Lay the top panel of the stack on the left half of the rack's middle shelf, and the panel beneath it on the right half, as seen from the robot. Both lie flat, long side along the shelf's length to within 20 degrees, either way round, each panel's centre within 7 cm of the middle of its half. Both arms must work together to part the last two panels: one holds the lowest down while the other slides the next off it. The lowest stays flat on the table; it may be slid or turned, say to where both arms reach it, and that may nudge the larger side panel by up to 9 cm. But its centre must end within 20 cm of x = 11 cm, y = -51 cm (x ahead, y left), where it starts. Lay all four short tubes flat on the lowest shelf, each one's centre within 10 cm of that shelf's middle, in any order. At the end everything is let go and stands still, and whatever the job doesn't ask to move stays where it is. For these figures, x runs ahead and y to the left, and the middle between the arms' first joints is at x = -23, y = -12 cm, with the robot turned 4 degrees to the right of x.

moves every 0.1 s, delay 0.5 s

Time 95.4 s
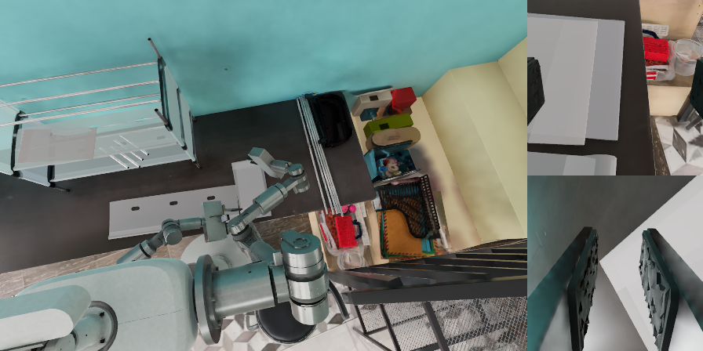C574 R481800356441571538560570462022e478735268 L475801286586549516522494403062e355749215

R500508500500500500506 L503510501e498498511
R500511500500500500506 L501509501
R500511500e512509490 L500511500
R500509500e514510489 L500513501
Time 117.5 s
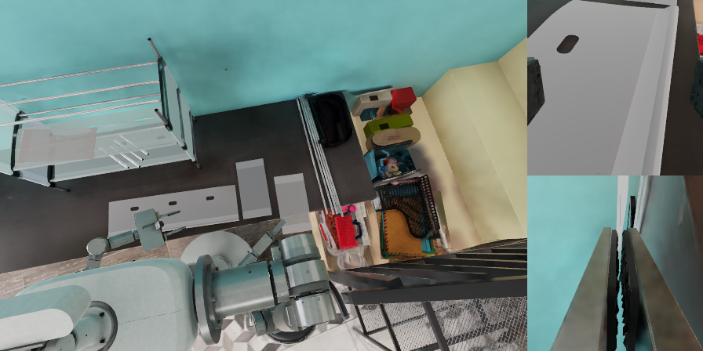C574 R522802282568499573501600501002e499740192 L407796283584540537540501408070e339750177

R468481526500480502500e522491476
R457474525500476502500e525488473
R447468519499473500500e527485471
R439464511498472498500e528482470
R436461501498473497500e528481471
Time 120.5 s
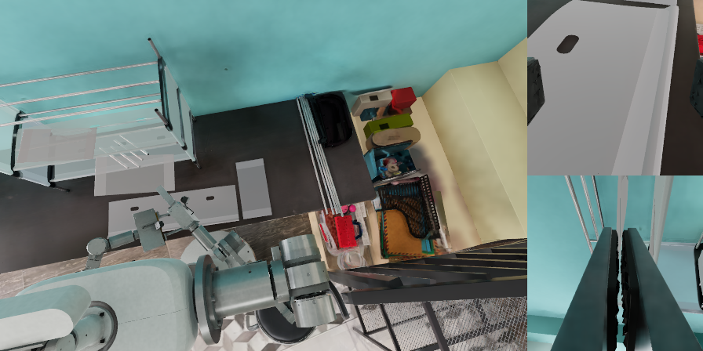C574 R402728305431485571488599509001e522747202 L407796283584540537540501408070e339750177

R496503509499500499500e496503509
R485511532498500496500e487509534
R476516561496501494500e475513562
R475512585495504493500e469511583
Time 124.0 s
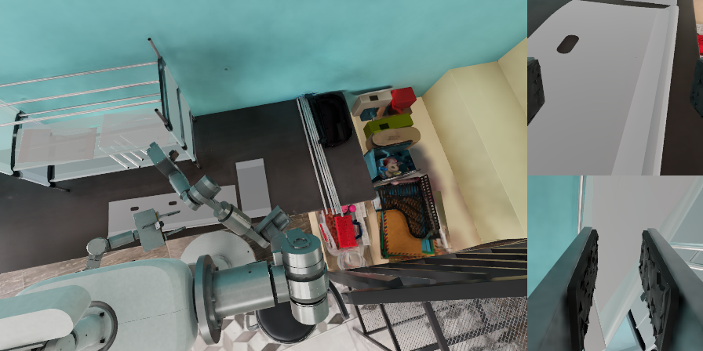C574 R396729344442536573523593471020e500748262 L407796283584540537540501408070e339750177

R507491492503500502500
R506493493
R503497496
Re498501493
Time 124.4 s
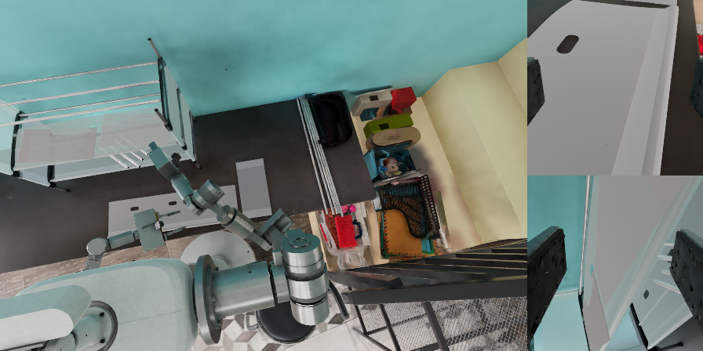C574 R399726341441534573521594473051e503749260 L407796283584540537540501408070e339750177

Re498501494
hold
hold
hold
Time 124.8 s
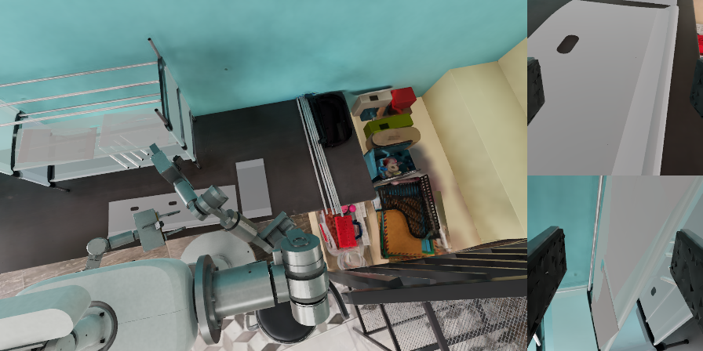C574 R401723338441531574519595476051e505750258 L407796283584540537540501408070e339750177

hold
hold
hold
hold
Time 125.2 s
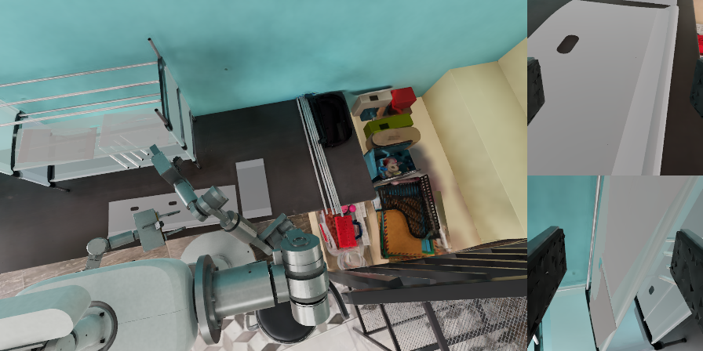C574 R401723337441531574520595476051e504750256 L407796283584540537540501408070e339750177

hold
hold
hold
hold
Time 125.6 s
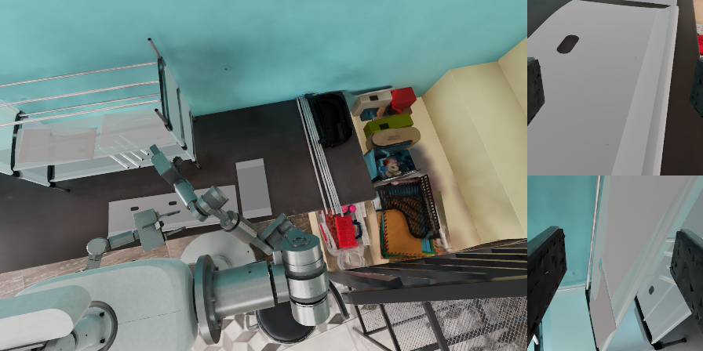C574 R401723337441531574520595476051e504750256 L407796283584540537540501408070e339750177

hold
hold
hold
hold
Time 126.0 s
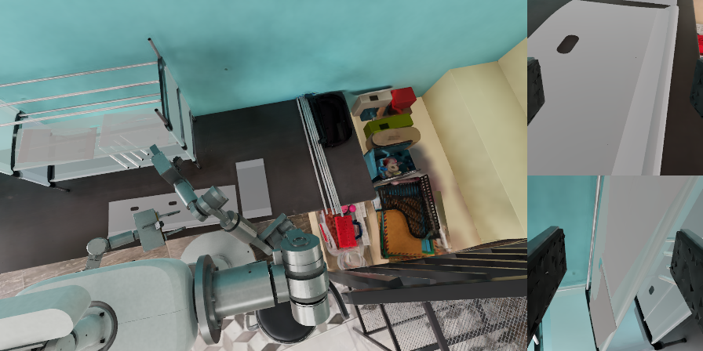C574 R401723337441531574520595476051e504750256 L407796283584540537540501408070e339750177

done
